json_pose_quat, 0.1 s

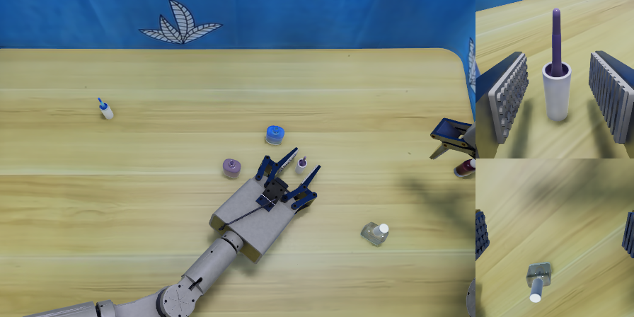R 467 -406 137, 2 1 -100, -67 -74 -2, 81. L 514 -183 36, 71 -62 -33, -65 -76 0, 40. Camera 271 -55 777, 33 -2 -95, -1 -100 2
{"right": {"position": [0.467, -0.406, 0.137], "rotation": [0.007, -0.933, 0.361, -0.007], "gripper": 0.081}, "left": {"position": [0.514, -0.183, 0.036], "rotation": [0.203, 0.764, -0.284, 0.542], "gripper": 0.040}}

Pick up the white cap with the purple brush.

{"right": {"position": [0.468, -0.406, 0.137], "gripper": 0.041}, "left": {"rotation": [0.202, 0.765, -0.284, 0.542], "gripper": 0.005}}
